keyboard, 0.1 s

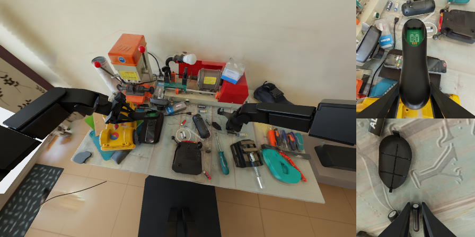R 291 581 272, -8 100 4, 54 1 84, 16. L -201 435 256, 69 72 7, 10 0 -99, 41. Base. Camera 594, 1 87 49, 100 -1 0

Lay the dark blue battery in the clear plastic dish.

R> x10 L> x10
